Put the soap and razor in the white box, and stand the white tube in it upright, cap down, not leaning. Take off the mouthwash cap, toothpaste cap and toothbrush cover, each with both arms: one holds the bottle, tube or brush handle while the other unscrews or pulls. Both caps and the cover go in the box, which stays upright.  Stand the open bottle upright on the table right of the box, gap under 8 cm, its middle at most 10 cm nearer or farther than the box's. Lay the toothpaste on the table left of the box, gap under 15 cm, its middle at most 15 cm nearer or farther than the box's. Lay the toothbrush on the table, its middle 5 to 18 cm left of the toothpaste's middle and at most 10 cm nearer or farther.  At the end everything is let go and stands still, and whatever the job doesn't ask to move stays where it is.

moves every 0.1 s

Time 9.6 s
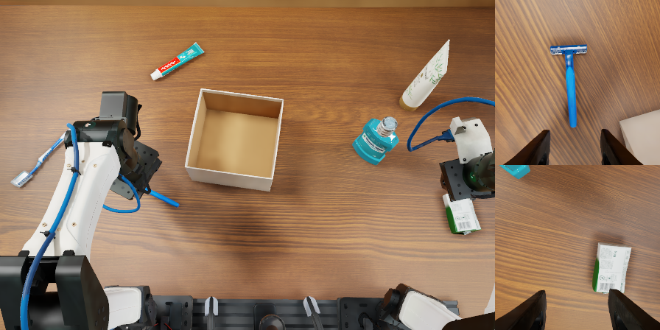C572 R595688305509598519596487523042 L445707307498600504545497589035

R511514495497503502540 L500518491496498499500
R522531489492505504540 L501536483492496498500
R535548482488506505522 L501552484492496498500
R543562477485505507500 L500558491494496498500
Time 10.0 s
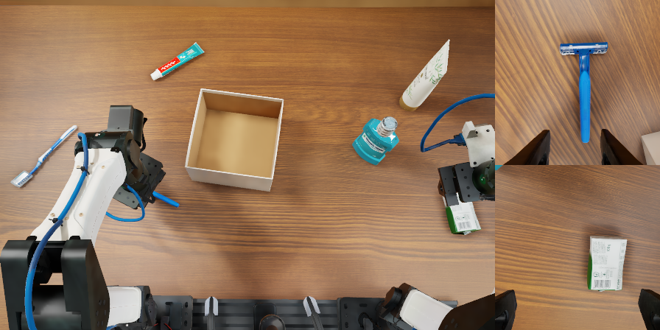C572 R603695303507599514598491516083 L445719303499600499545501589035

R541561475486503507500 L500548500498496499500
R537557476488501506500 L500536507502497499500
R524550480490500506500 L499519508502497499500
R515546482490500506500 L499510501499497499500
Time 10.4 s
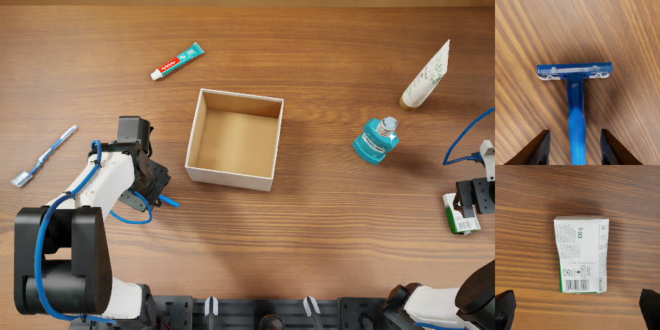C572 R615710298502600504599497511084 L446729305499600501545499589035

R505549485492499505500 L499505499499497499500
R501554487494499503500 L499504500499497499500
R498549490496498502500 L499504500499497499500
R497541493497498501500 L499504501499497499500
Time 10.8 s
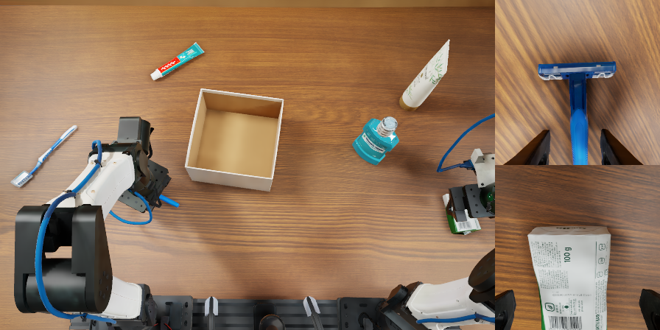C572 R617723299502600504599497512084 L446730304499600501544500590035

R497527493497498501500 L499503501
R495519490496499502500
R495515488496499502500 L498500501
R496514489496499502500
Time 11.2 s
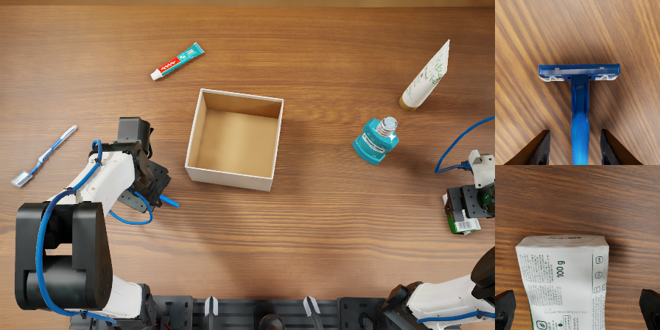C572 R618725300503600504599496512084 L446731304500600500543500590035

R495514488496499502500
R496514489496499502500
R496511490496499502500
R499506494
